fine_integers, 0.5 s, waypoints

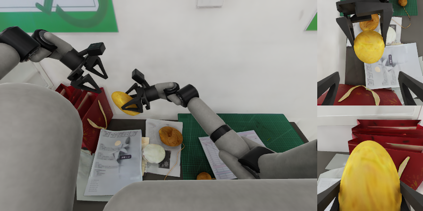R 501 194 263, -11 96 -27, 99 10 -5, 65. L 503 262 353, -2 -57 -82, -100 3 0, 79. Base. Camera 62 58 685, 70 1 -71, 0 -100 -2
50121,19436,26290,-13358,-14295,-9607,6536,50325,26210,35280,18376,-18988,5782,7900,0,0,0

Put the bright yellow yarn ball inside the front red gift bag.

50135,19436,26281,-13358,-14295,-9607,6047,50015,22211,29536,18382,-18969,5728,7821,0,-16,-1
